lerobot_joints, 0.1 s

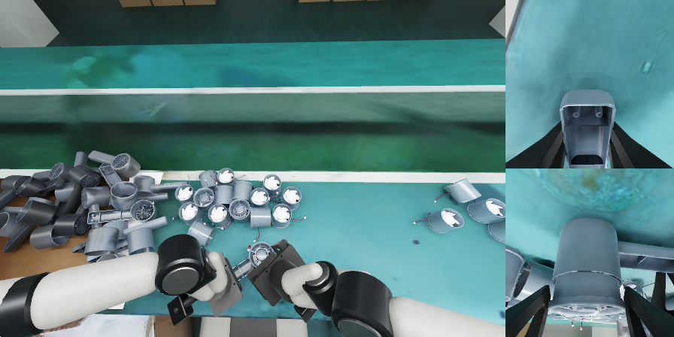R joints -45 57 -85 -127 -115 -29 -29, 304 -37 73, 38 36 -85, -68 73 1, 61. L joints -41 42 -77 -116 -106 -65 -34, 257 57 22, 5 -6 -100, 84 54 1, 32. Camera 259 -25 581, 50 4 -87, 2 -100 -3
{"right_j1.pos": -45.3, "right_j2.pos": 57.5, "right_j3.pos": -85.1, "right_j4.pos": -126.7, "right_j5.pos": -115.0, "right_j6.pos": -28.6, "right_j7.pos": -29.2, "right_grip.pos": 68, "left_j1.pos": -41.3, "left_j2.pos": 41.6, "left_j3.pos": -77.4, "left_j4.pos": -116.3, "left_j5.pos": -105.6, "left_j6.pos": -65.4, "left_j7.pos": -34.1, "left_grip.pos": 35}

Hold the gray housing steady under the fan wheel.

{"right_j1.pos": -45.4, "right_j2.pos": 57.5, "right_j3.pos": -85.1, "right_j4.pos": -126.6, "right_j5.pos": -114.8, "right_j6.pos": -28.6, "right_j7.pos": -29.2, "right_grip.pos": 83, "left_j1.pos": -41.3, "left_j2.pos": 41.6, "left_j3.pos": -77.4, "left_j4.pos": -116.3, "left_j5.pos": -105.6, "left_j6.pos": -65.4, "left_j7.pos": -34.1, "left_grip.pos": 22}
